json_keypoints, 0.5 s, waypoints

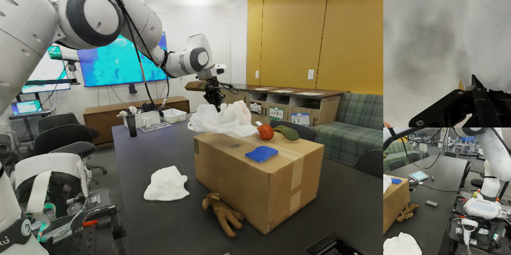R 734 356 405, 31 8 -95, -26 97 0, 0. Camera 279 -438 607, 35 89 -30, 92 -38 -7
{"arm": {"points": [696.2, 346.1, 518.1, 736.3, 346.1, 404.6, 731.2, 365.4, 404.5]}}

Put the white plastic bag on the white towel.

{"arm": {"points": [689.4, 343.2, 518.8, 725.8, 342.4, 404.0, 720.6, 361.7, 403.9]}}
